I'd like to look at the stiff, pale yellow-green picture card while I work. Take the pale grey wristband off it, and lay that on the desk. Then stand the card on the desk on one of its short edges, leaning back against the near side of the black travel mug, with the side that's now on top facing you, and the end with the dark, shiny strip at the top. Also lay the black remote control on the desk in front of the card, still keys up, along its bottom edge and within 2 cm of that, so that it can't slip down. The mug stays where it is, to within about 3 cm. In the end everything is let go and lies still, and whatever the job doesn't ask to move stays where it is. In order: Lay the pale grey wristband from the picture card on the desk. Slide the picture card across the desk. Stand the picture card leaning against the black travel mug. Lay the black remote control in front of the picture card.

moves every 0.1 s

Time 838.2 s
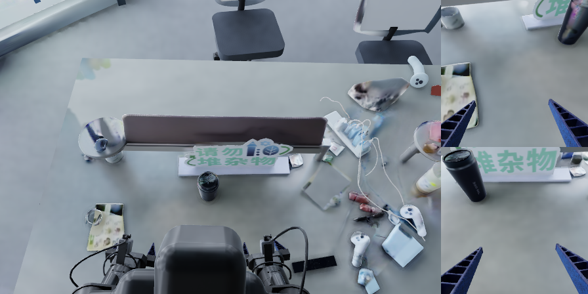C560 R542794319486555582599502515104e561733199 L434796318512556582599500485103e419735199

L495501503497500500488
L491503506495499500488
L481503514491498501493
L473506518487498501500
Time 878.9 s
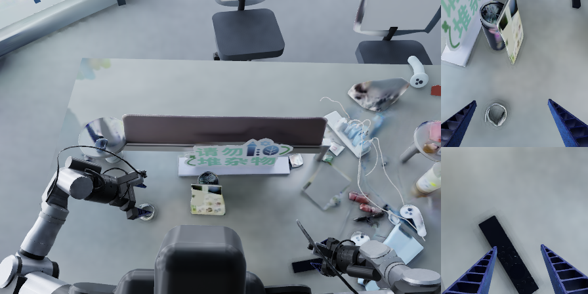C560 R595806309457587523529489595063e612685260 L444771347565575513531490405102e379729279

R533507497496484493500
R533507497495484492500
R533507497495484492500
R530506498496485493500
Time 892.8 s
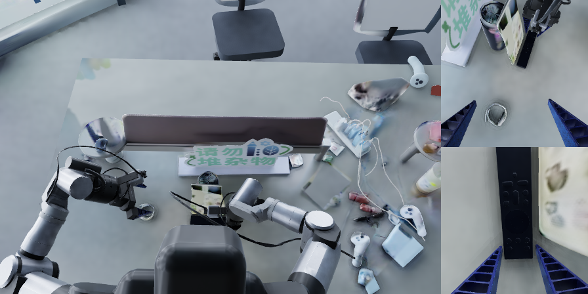C560 R516823344479598501503500600048e575726306 L444771347565575513531490405102e379729279

R510482497500501500540
R514474495500501500540
R521471488500504500540
R524470482500507500523
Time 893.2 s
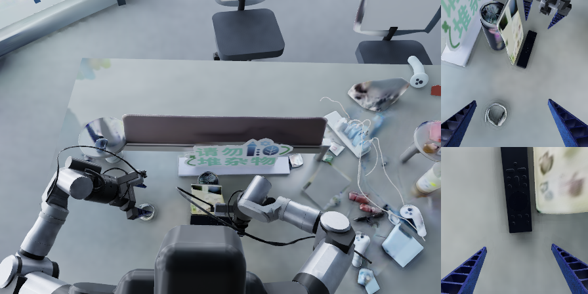C560 R524813341479598502508500600096e584720303 L444771347565575513531490405102e379729279

R527473477500508500511
R526474476500508500500
R520481481500506500500
R512487487500504500500
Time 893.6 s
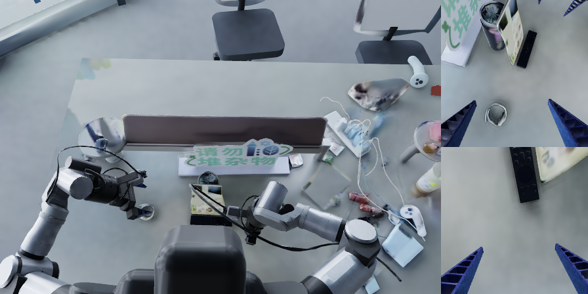C560 R533804334480598504519500598102e595713296 L444771347565575513531490405102e379729279

R505494493
R502499497
R500501498
hold
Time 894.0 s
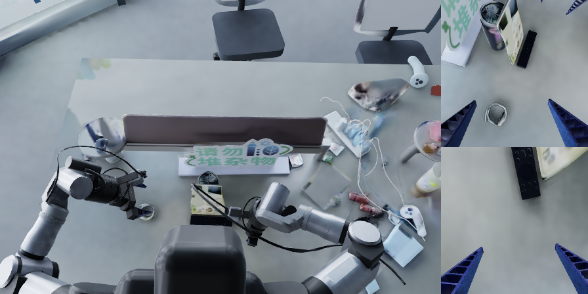C560 R534803333480598505520500598102e596712295 L444771347565575513531490405102e379729279

hold
hold
hold
hold
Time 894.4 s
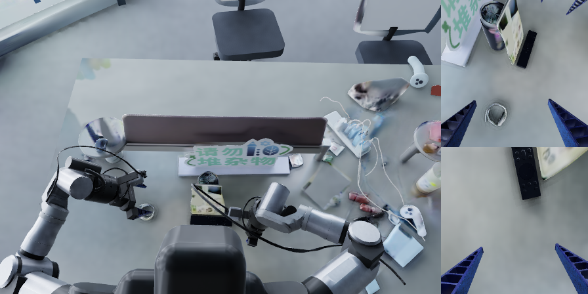C560 R534803332480598505520500598102e596712295 L444771347565575513531490405102e379729279

hold
hold
hold
hold
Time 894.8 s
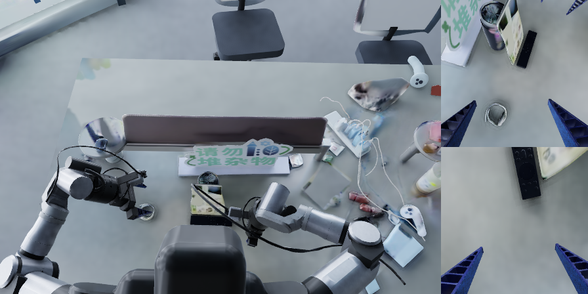C560 R534803332480598505520500598102e596712295 L444771347565575513531490405102e379729279

hold
hold
hold
hold
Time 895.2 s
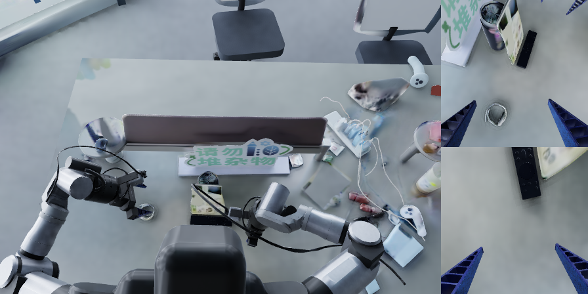C560 R534803332480598505520500598102e596712295 L444771347565575513531490405102e379729279

done
